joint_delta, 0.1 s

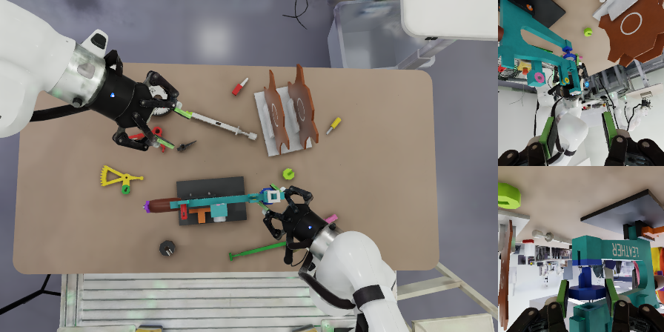R joints -35 -16 68 -146 134 147 47, 473 -93 125, 56 66 -50, -76 65 0, 43. L joints 35 53 -84 -68 6 93 -92, 600 106 350, -31 -70 -65, 87 -49 11, 53. Camera 476 10 1020, 8 -6 -99, 0 -100 6

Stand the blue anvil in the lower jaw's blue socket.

R478515523502523501469460 L500500500500500500500501
